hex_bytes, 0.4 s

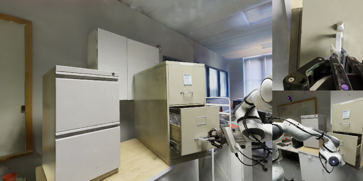R 457 316 894, -69 32 65, -13 -94 32, 12. Camera 536, 0 -2 100, 100 2 0

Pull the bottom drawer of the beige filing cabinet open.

8ED7345FB800800800FE9
